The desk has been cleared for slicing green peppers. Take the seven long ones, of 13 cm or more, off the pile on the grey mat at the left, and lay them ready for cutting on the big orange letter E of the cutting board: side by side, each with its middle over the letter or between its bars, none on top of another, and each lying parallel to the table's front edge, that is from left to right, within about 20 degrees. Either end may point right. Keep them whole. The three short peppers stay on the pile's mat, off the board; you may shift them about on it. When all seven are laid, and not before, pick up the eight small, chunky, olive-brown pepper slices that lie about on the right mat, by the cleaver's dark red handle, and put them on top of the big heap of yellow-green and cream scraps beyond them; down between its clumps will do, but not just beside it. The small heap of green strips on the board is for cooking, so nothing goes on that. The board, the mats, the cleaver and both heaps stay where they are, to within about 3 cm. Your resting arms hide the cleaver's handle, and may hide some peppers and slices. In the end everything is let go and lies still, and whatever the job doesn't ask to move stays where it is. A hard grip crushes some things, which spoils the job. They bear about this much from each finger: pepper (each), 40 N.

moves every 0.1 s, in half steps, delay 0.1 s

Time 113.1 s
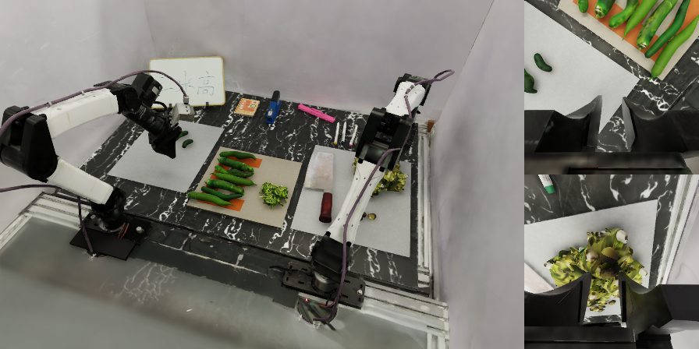C546 R599691452508599514590499456040 L432678445555582516531498405027

R492444470509524494500
R477442432508542496500
R458460382502560501500
R458478365499572502500
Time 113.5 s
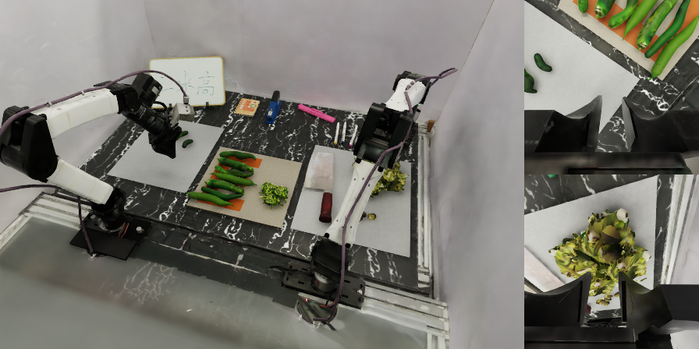C546 R593683443508599514584501445040 L432678445555582516531498405027

R462506356497578505500
R468526350493580507500
R475544362493574507500
R479552377497566505500
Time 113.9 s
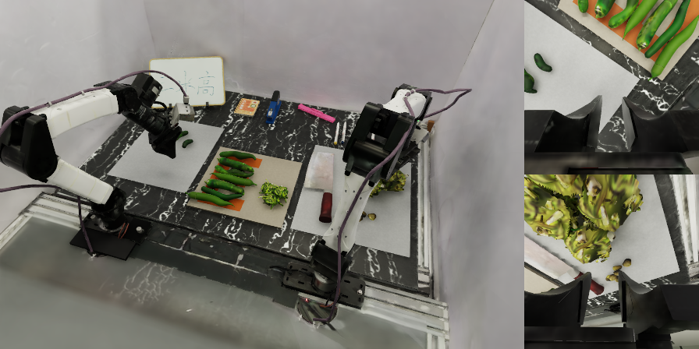C546 R583684418507599508559502419040 L432678445555582516531498405027

R492570418498546503500
R502584448497530500500
R508576479496516502500
R508566486493510503500
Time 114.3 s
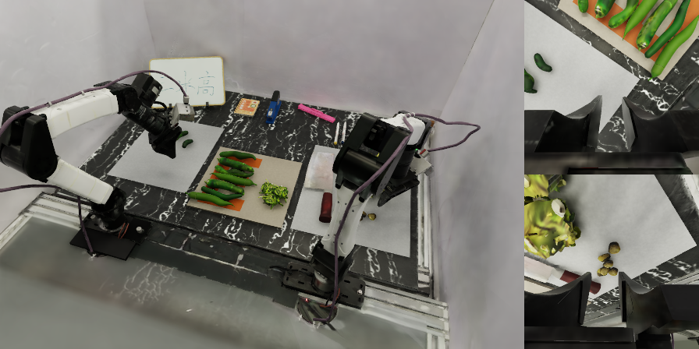C546 R579693407507600505544502410040 L432678445555582516531498405027

R512542494494506501500
R512532494493506503500
R510526490492504504500
R508526486490504503500
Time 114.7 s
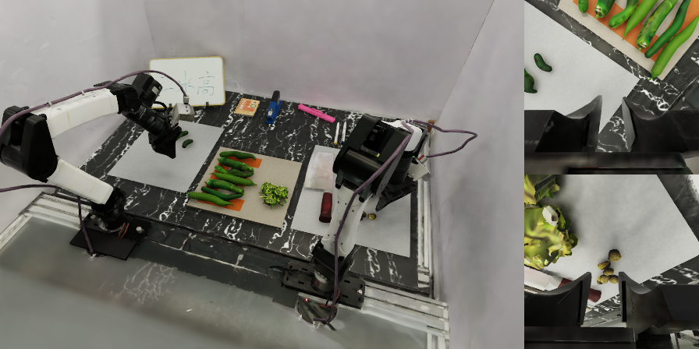C546 R579695408508599507543503410040 L432678445555582516531498405027

R506524485489504505500
R506524485489504505500
R505522486489504505500
R504512488493502503500
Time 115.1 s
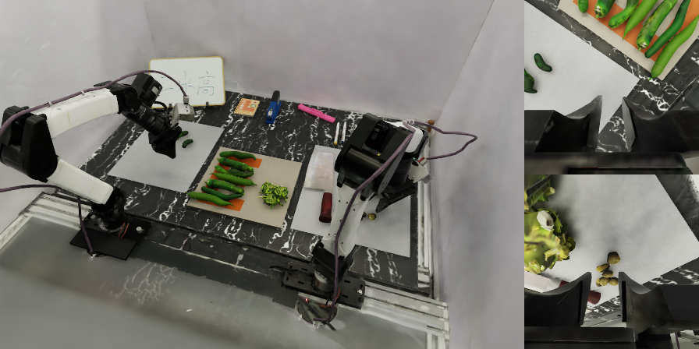C546 R580697407507600505542502409040 L432678445555582516531498405027

R502502494
R502498497
hold
hold
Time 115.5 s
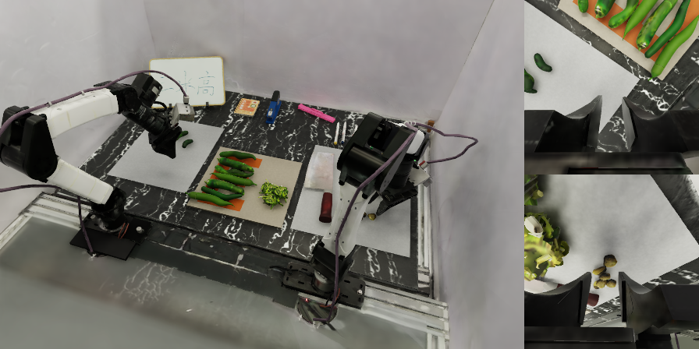C546 R580698406506600503541500409040 L432678445555582516531498405027

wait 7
R504510498501500498500
R508524499504500498500
R507538497
R506548499
R503540502501498498500
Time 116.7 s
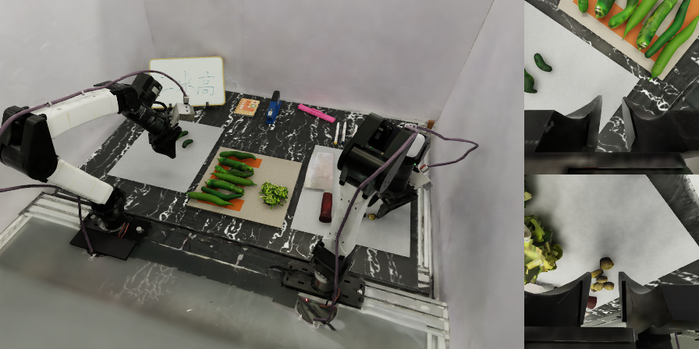C546 R580702404506600502540500408040 L432678445555582516531498405027

R502534504
R502522504
R502516504
R502512504
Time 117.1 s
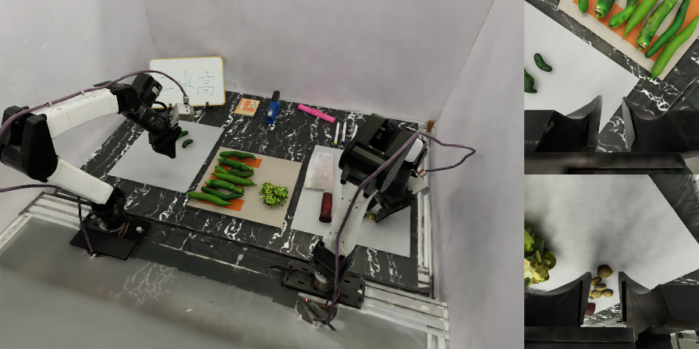C546 R580704404506600502540500408040 L432678445555582516531498405027

R502510504
R500510503
R500510503
R500510503
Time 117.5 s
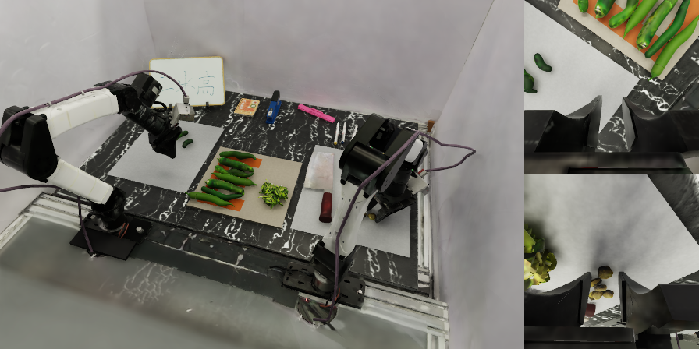C546 R581705404507600503540500408040 L432678445555582516531498405027

R499508502
R499506502
hold
hold
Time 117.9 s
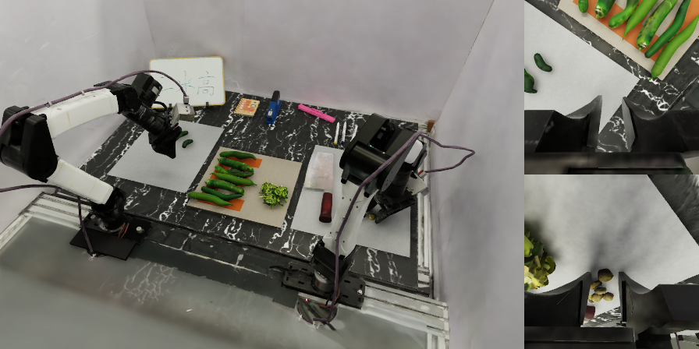C546 R581706404507600503540500409040 L432678445555582516531498405027

hold
R499500502499500502495
R500500500499500502495
R500500500499500502494
R499500502500500500494
R499500502500500500495
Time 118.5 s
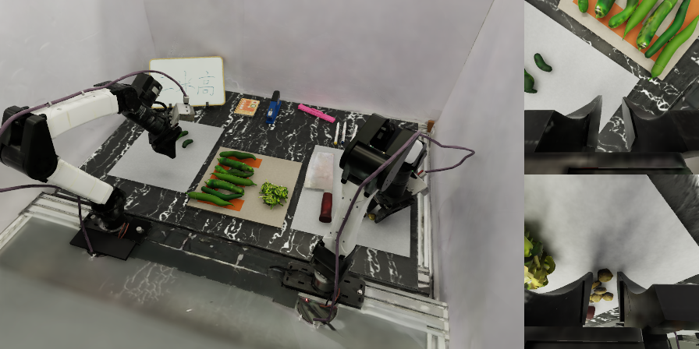C546 R581706404507600503541500409034 L432678445555582516531498405027

R499500502500500500494
R500500500499500502494
R500500500499500502494
R500500500500500500494
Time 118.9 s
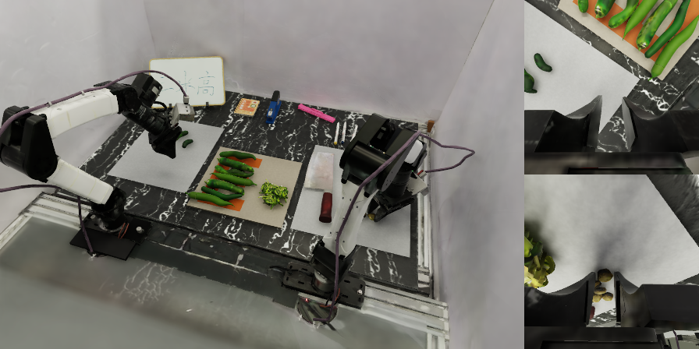C546 R581706404507600502541499409026 L432678445555582516531498405027

R500500500502500501494
R500500500502500501494
R499500502502500501494
R498500503502500501495
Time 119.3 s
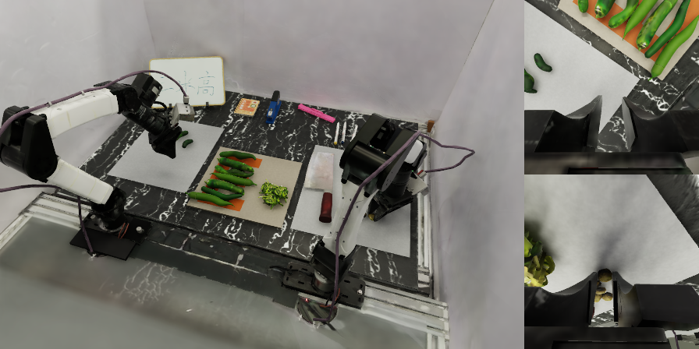C546 R581706404507600502541499409023 L432678445555582516531498405027

R499500502502500501495
R493480493497502505507
R484458484493502507500
R485412494493496507500
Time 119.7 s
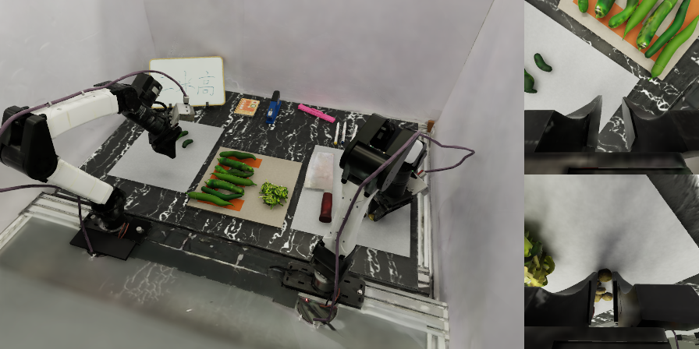C546 R580705403505600501541499409023 L432678445555582516531498405027

R490370507495490504500
R502358563502472497500
R505368601507454493500
R497412633506438492500
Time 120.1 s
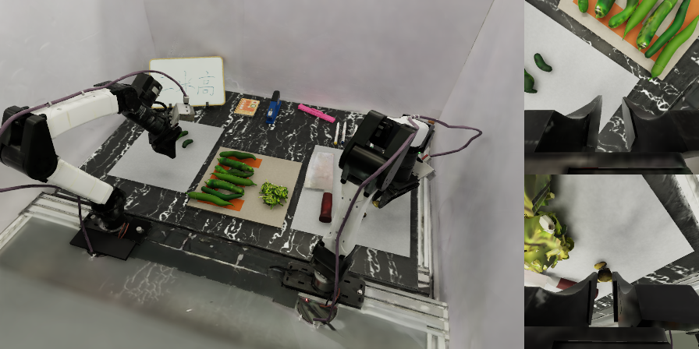C546 R583688413508600505549500413023 L432678445555582516531498405027

R495460643501432496500
R495490636494432498500
R497492633497434498500
R502484619502444497500
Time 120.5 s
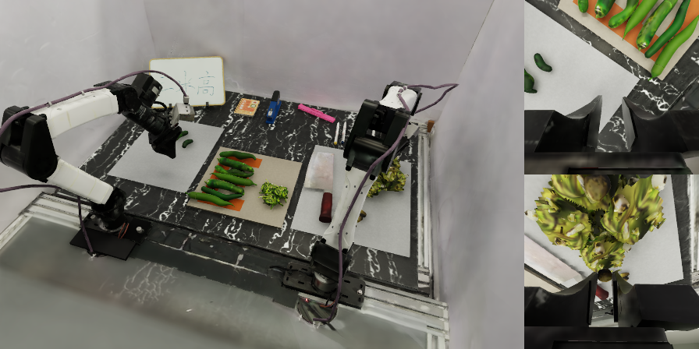C546 R583686438508599509576499435023 L432678445555582516531498405027

R501476603505452496500
R500490580505464496500
R498506565505470496500
R491520533500482500500
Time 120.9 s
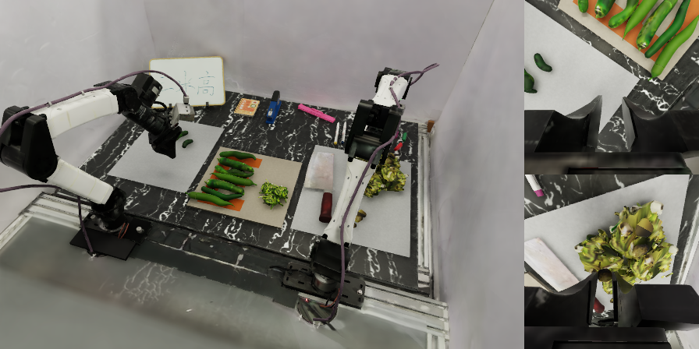C546 R585687453510598514587498450023 L432678445555582516531498405027

R491522513499488502500
R494504508502494501500
R497492508504496501500
R495490507
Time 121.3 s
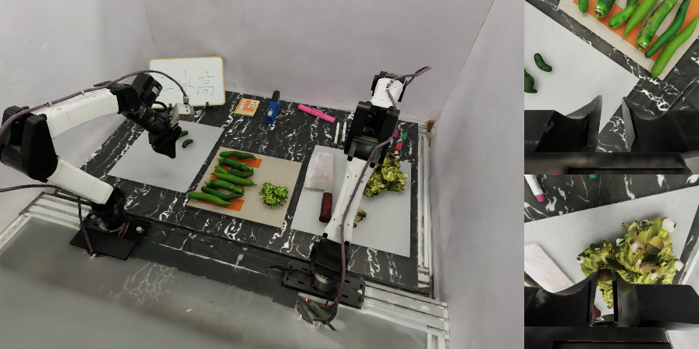C546 R585691455509599512589498455023 L432678445555582516531498405027

R495490507
R495490507
R495490507
R495490507
R497490505
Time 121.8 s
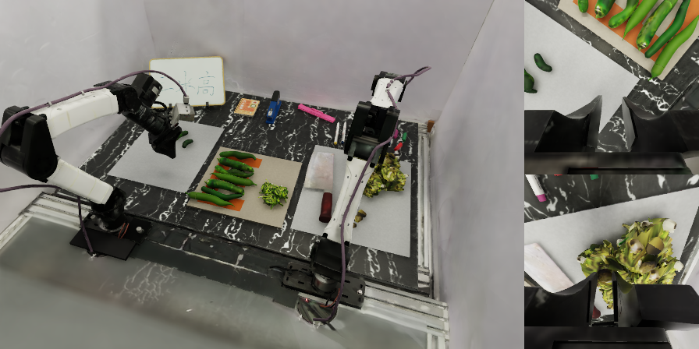C546 R585691456508599513590498456023 L432678445555582516531498405027

R497490505
R498490503
R499490504
R500490503
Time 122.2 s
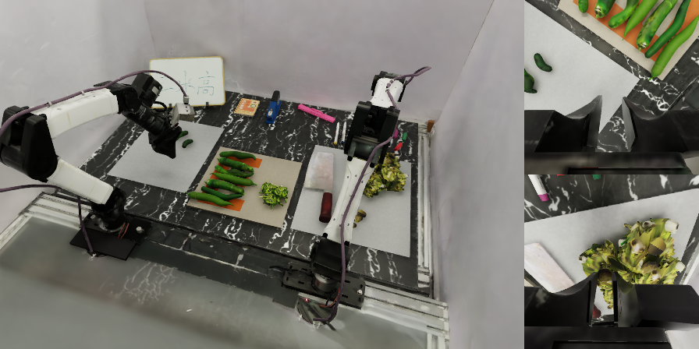C546 R584691456508599513590499456023 L432678445555582516531498405027

R500490503
R500492503
R500492503
R502492501
R502494501
R501496498
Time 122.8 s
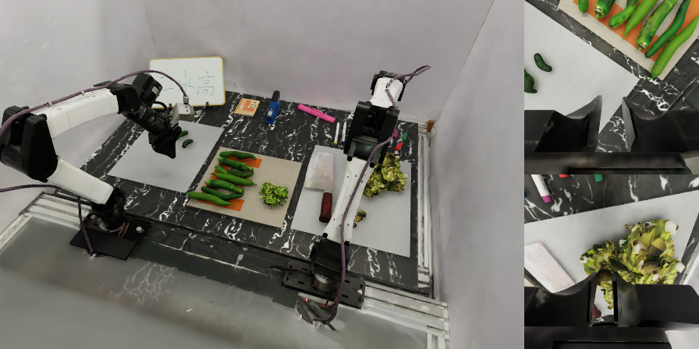C546 R584691456508599514590499456023 L432678445555582516531498405027

R501496498
R501496498
R501496498
R501496498
R501496498
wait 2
R501496498500502500518
R500496500500502500518
R500498500500500500514
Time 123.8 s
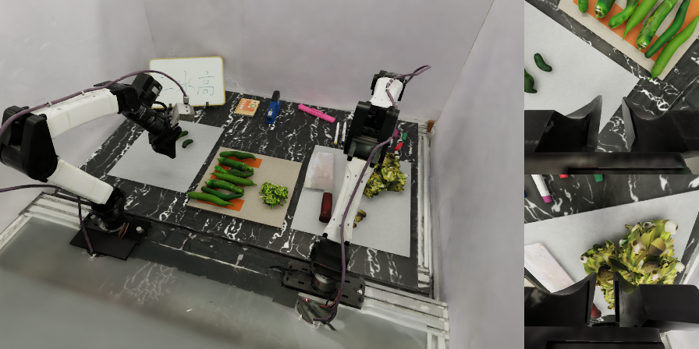C546 R584691456508599514590499456039 L432678445555582516531498405027

R500498500
hold
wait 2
R498480496
R497460493499502502500
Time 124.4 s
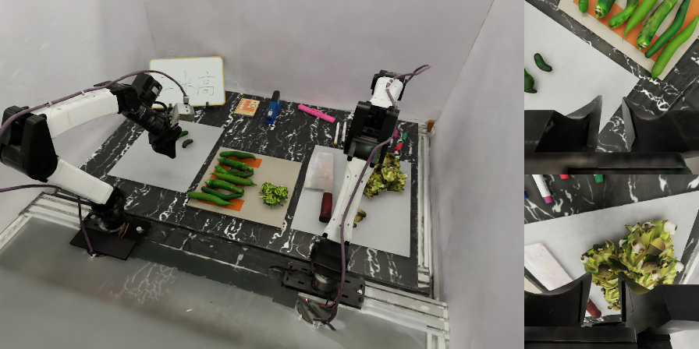C546 R584690456508599514590499456039 L432678445555582516531498405027

R493454461500512500500
R486460426499522502500
R471490372494530505500
R475504352494538505500
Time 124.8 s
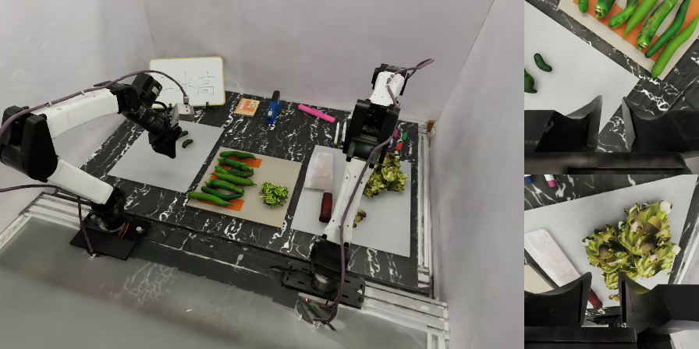C546 R581683450508599514589499454039 L432678445555582516531498405027

R480520344497542505500
R485530348497542505500
R486552363497540505500
R487566376498536503500
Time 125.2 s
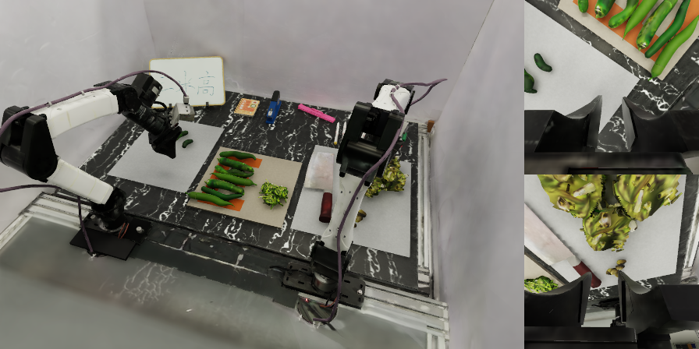C546 R575681420507599508578500438039 L432678445555582516531498405027

R494586418498526503500
R499600450499518502500
R502590480496512502500
R499580487495508504500
